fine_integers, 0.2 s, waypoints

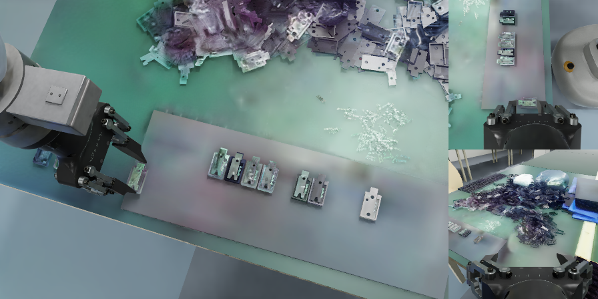R 300 -345 162, 79 19 -58, 23 -97 0, 103. L 469 142 24, -8 -30 -95, -97 26 0, 37. Camera 309 -17 697, 27 8 -96, 3 -100 -7
30036,-34509,16205,-26863,-3164,-13831,10320,46927,14161,2436,17492,-22772,2794,3659

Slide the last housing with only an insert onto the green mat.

30037,-34509,16205,-26863,-3164,-13831,10320,47903,17037,2212,17631,-22766,2761,3200
